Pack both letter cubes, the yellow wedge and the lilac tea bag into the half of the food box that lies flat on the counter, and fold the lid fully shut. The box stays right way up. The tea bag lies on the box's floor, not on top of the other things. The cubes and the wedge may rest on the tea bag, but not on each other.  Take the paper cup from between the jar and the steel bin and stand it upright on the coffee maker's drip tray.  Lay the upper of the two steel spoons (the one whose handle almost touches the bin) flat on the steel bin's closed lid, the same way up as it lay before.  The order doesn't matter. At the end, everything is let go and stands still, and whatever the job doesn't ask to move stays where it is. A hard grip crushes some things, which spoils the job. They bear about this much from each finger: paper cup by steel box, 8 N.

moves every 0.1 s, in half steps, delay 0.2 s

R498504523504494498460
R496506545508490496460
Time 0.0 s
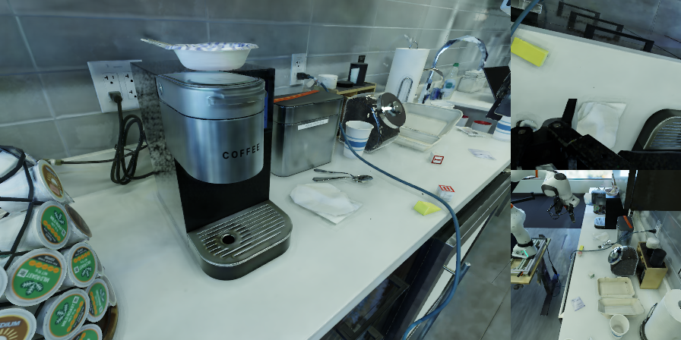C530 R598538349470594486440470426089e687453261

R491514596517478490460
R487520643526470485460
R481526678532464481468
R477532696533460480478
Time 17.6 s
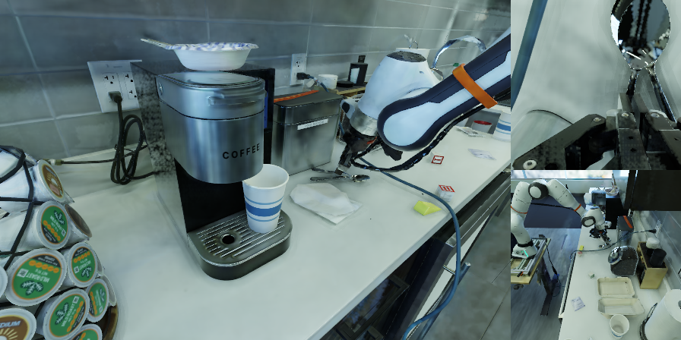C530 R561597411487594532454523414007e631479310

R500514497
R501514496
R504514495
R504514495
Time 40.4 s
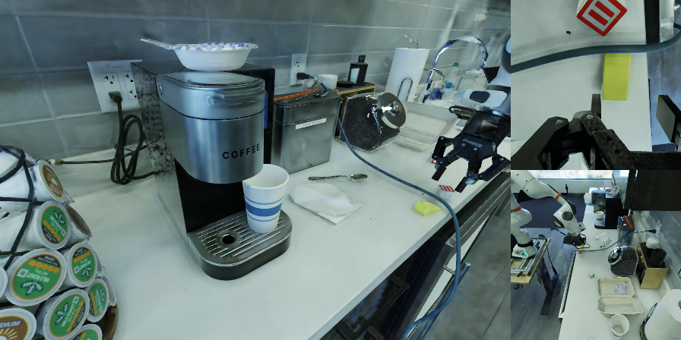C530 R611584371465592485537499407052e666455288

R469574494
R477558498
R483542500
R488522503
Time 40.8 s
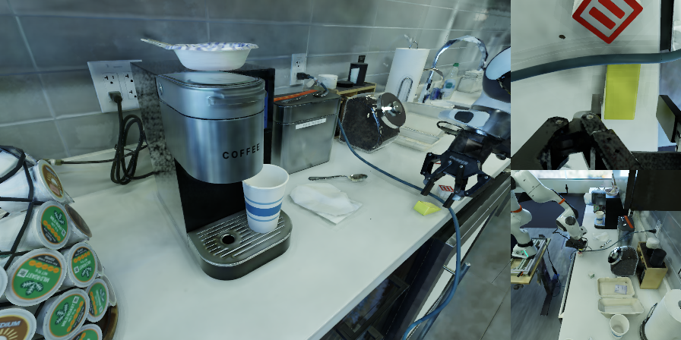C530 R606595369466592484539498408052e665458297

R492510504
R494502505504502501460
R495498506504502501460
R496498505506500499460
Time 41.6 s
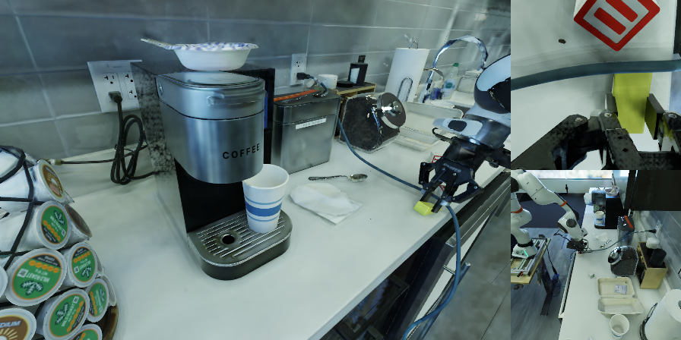C530 R604599369465592484538499408029e664460300

R506500499
R507500500
R506500499
R506500499
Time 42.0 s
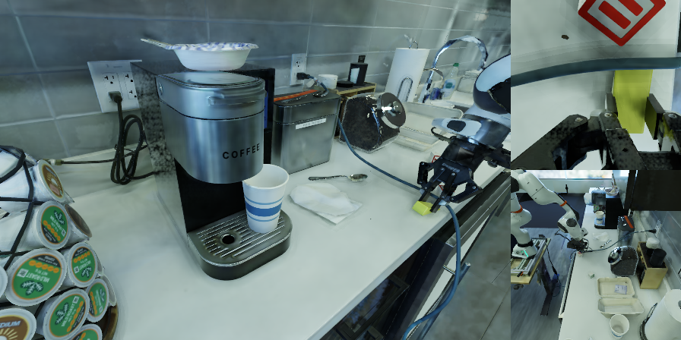C530 R604599369465593485539500408029e664460300

R504500498
R504500498
R504500498
R504500498
R495476496
R489454494
R481420498500502500490
R477392500498504499490
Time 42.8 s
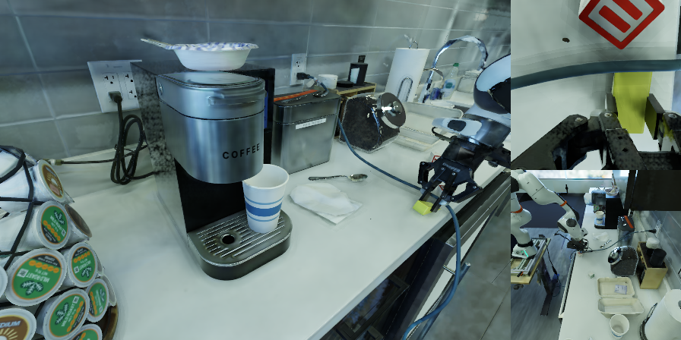C530 R604599370465593486538500408029e664459299

R507400548496522499490
R539422595496538499490
R570452633496552499490
R586478655492558501490
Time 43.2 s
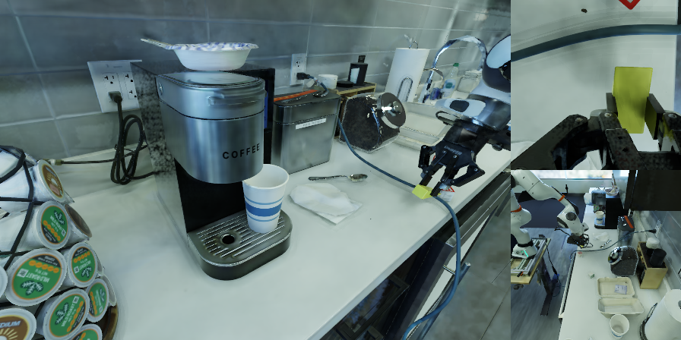C530 R603587374464593490533502406029e665457294

R590494666492560501490
R584504674490562503490
R579508680493562502490
R576510685493562502490
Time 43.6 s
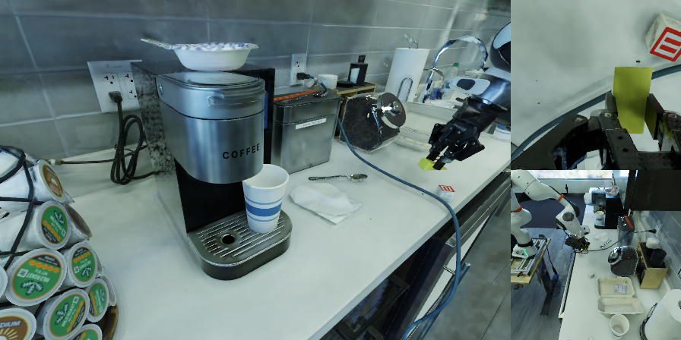C530 R617581395463593501504503400029e667458297

R576508688496564502490
R577508691496564502490
R578510692496564502490
R580510693496564502490
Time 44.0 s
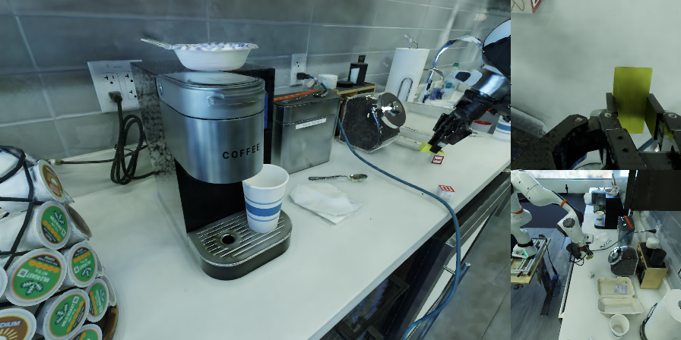C530 R631580419465593512471501404029e669463308

R581512694496564502490
R580514696496564502490
R570524683496560502490
R562532670496554502490
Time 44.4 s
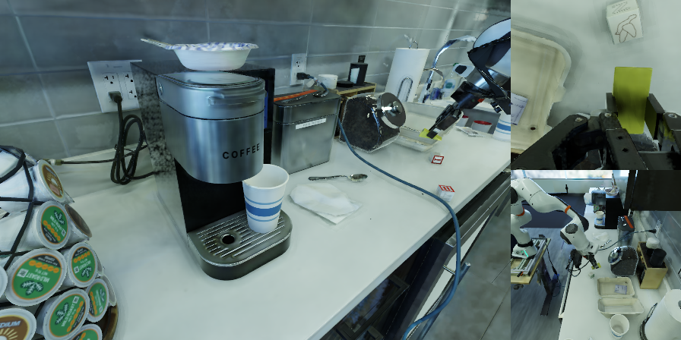C530 R645578445470593523442501419029e670472320

R533560623494536501490
R510584583494522501490
R493594550492510501490
R489594532494506501490
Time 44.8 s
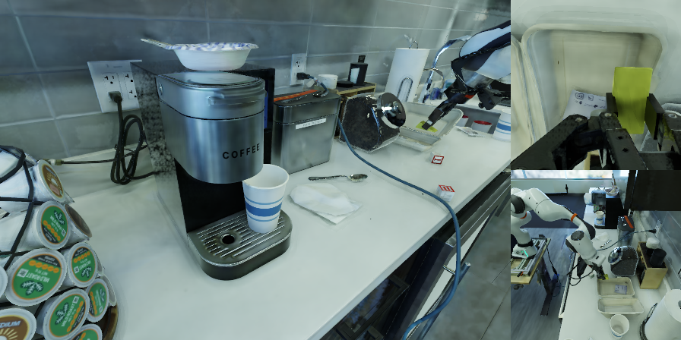C530 R655581465476592531423502436029e670484332

R494574525
R496558522
R498544519
R500536517
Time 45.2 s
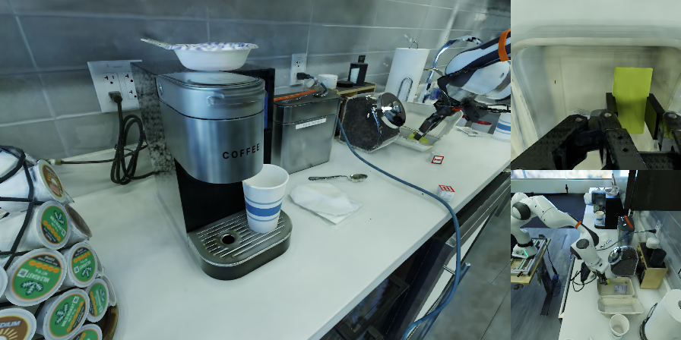C530 R653592468477593529422500438029e668492337

R500530517499502502514
R499524514499502502510
R499520514499502502510
R500518513
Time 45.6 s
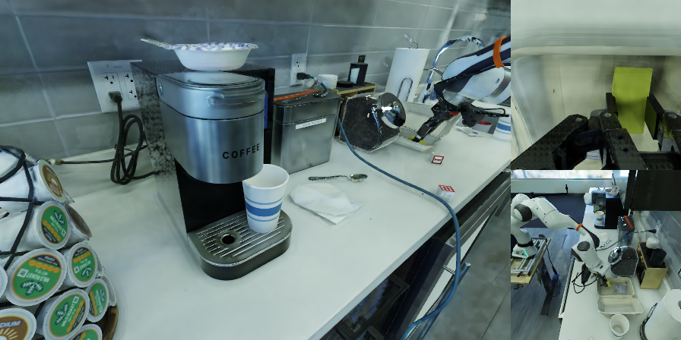C530 R653595469478593529422501438032e668494338

R499518512
R500518510
R500518510
R500514507
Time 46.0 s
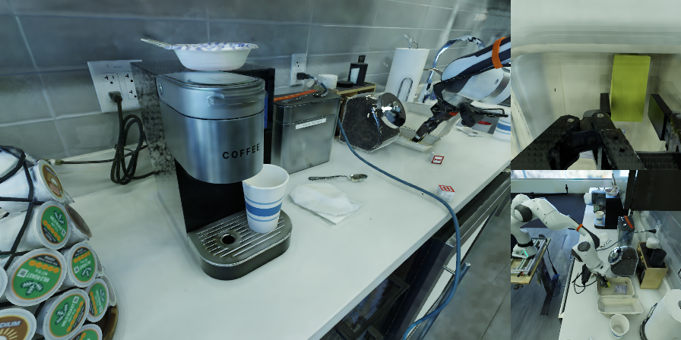C530 R653596470478593530422501438039e668495339

R500508503
hold
R501496498
R501494496
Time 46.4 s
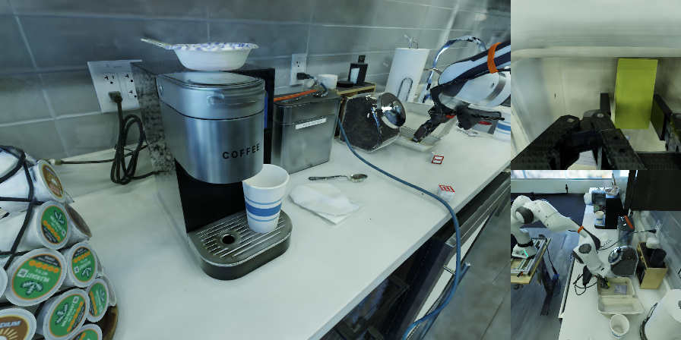C530 R653598471478593529421501439039e668498340

R499494494
R498498493
R498498493
R498498493
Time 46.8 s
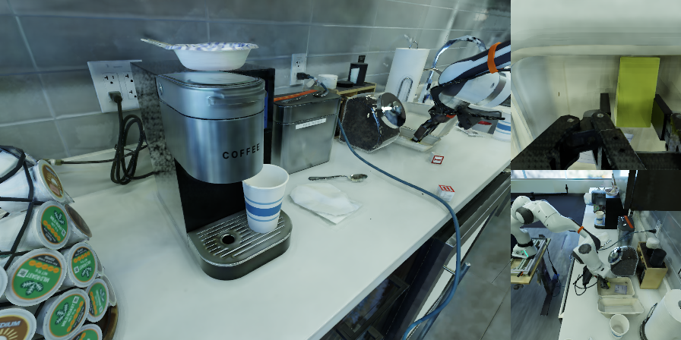C530 R653598472478593530421501439039e668498340

R499496494
R501496496
R501496496
R501496496
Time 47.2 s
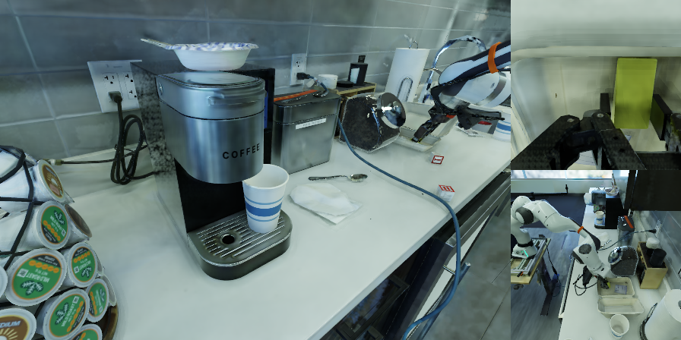C530 R653598471477593529421500439039e668498340

R504470491
R508446483
R512412461500498500500
R514388438500496500500
R497410385498484499513
R478440340498470499513
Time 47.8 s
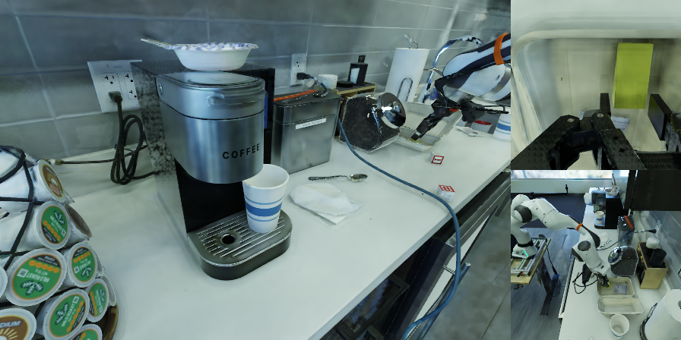C530 R654591471477593530421500438039e669494338

R460476304498460499511
R450498284498454499500
R449506281502454501500
R453506284504454501500
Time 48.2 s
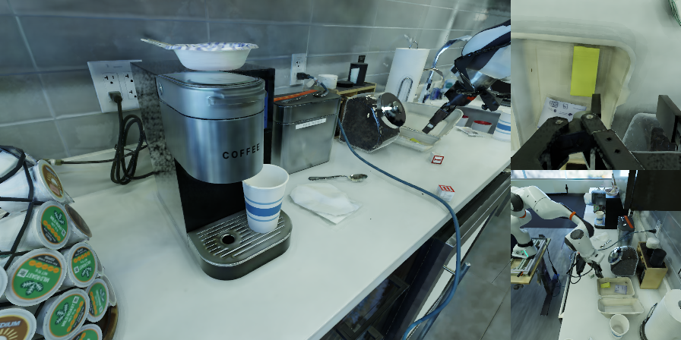C530 R650580454473593524430498428052e670478326

R457504287507456500500
R461502293510456500500
R461500295510458500500
R463500299510458500500
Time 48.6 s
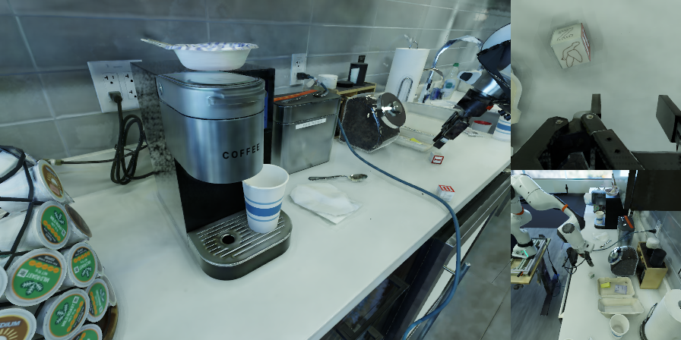C530 R640582425467593514450495414052e670465311

R468498313511466498500
R470498327513472500500
R480496364513484500500
R487494398513494500500
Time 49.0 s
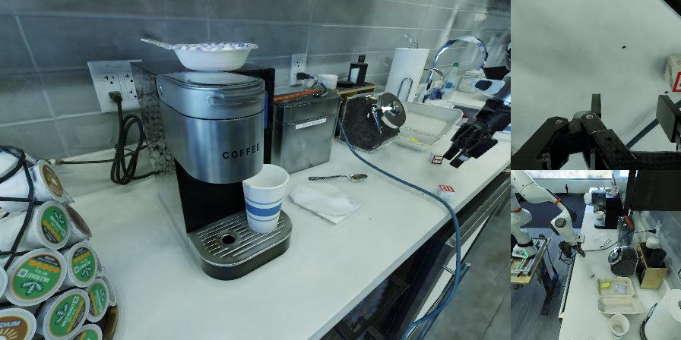C530 R631583396464593506470494405052e670457295

R501494443513500500500
R506494475513502500500
R510496497512502501500
R508498506512502501500
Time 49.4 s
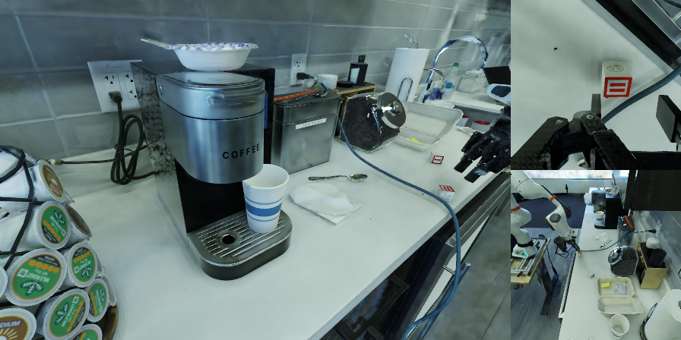C530 R628583380464593504475495403052e669454283

R506498509509502502500
R506498509509502502500
R505498506507502500500
R505498504507502500500
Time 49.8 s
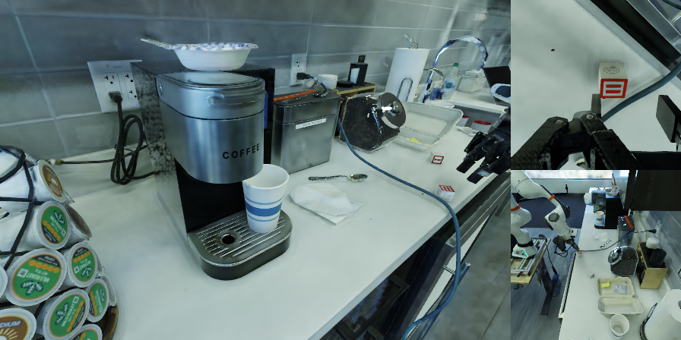C530 R628582380464593506475497403052e669453281

R503496502
hold
hold
hold
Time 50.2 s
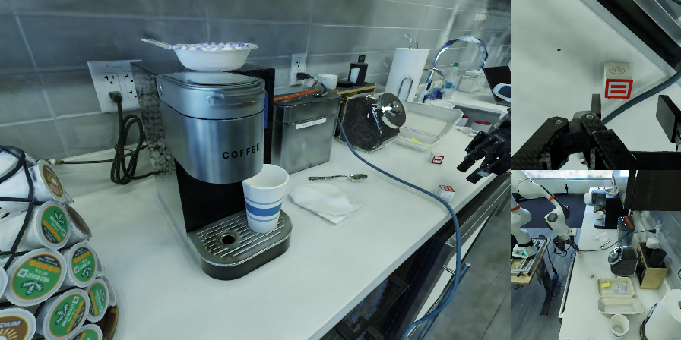C530 R629582380464593509474500403052e669453281

hold
hold
hold
hold
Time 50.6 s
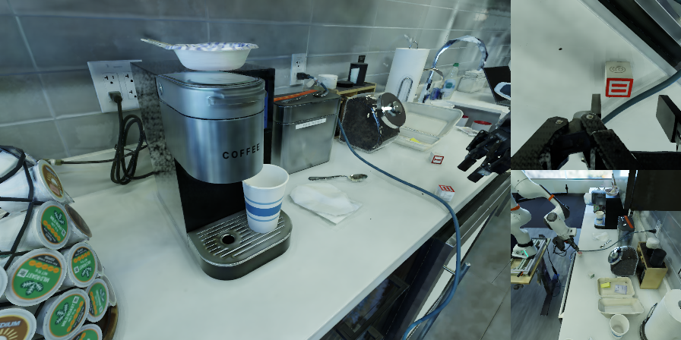C530 R629582380464593510474500403052e669453280

R493522502
R486540505
R477564510
R472584514
R472586517
R471580518
R473562522
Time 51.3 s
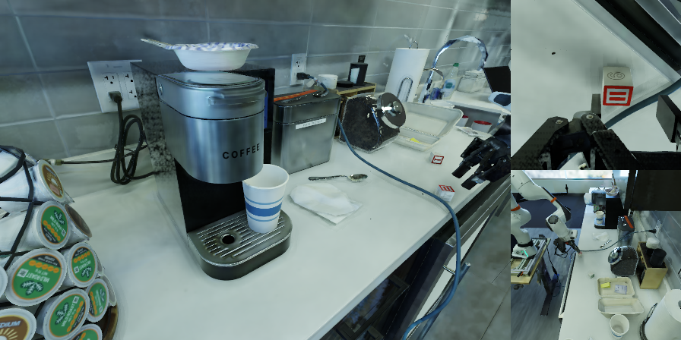C530 R627588380464593510474501403052e668454285

R474546525
R478528523
R482516521
R484508521499500502460
